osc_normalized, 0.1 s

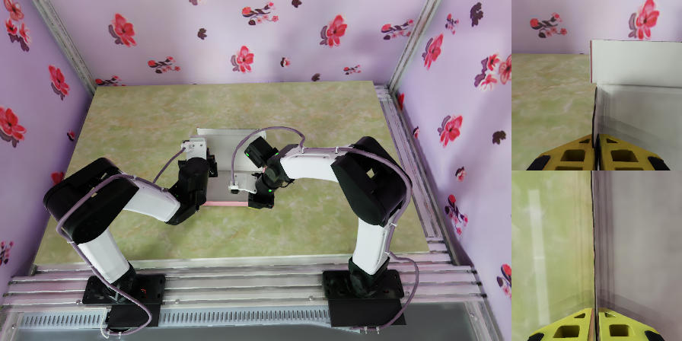R 239 -23 26, -2 41 -91, 100 -4 -4, 1. L 370 122 126, 98 3 -19, 3 -100 -1, 1. Camera -181 -34 848, 54 0 -84, -2 -100 -1

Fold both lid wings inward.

[0.000, 0.000, 0.000, 0.000, 0.000, 0.000, 1.00, -0.008, 0.000, 0.000, 0.002, -0.014, -0.001, 1.00]
